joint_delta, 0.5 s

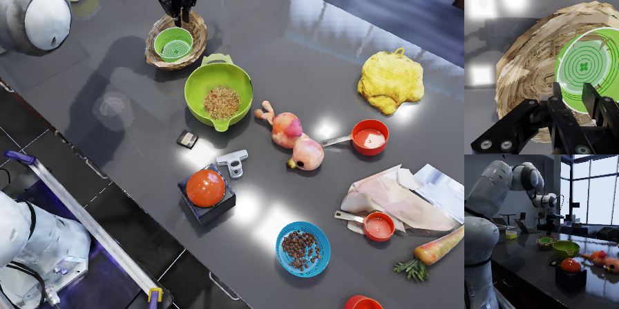R joints 5 33 12 -82 -4 109 -74, 656 170 118, -13 1 -99, -99 0 13, 30. Camera 172 -426 723, 34 29 -89, 63 -77 -1

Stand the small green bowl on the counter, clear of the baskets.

R495532499499492532496501
